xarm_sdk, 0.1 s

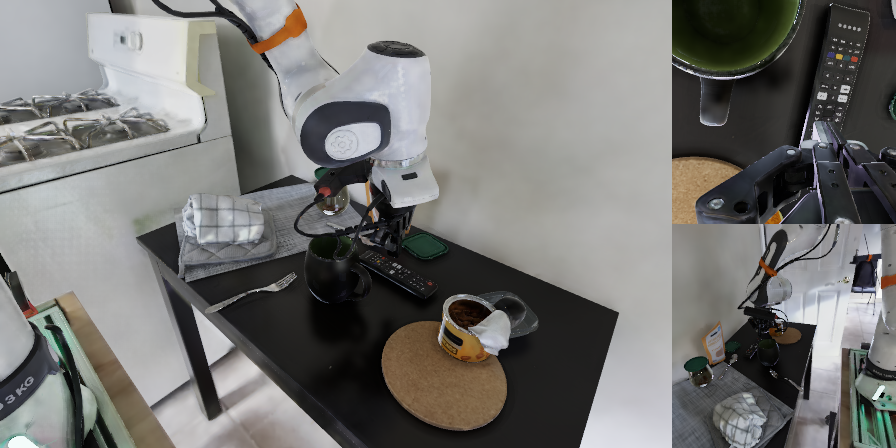R 540 -137 99, 21 4 -98, 96 16 21, 0. Camera 88 -417 480, 62 58 -53, 69 -72 1
arm.set_servo_cartesian([540.2, -137.3, 99.0, 167.9, -0.2, 99.7])
arm.set_gripper_position(4)

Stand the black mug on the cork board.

arm.set_servo_cartesian([537.5, -133.6, 110.7, 168.0, -0.3, 99.7])
arm.set_gripper_position(295)
